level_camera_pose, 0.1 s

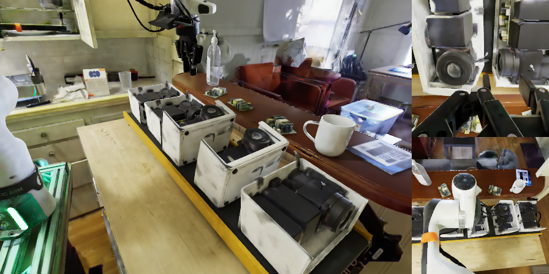R -50 171 772, 4 99 10, -57 -6 82, 40. Camera 496, 2 49 87, 100 -3 0
R487543443504599510443494582040

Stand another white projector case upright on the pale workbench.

R495549427494599515441485580040
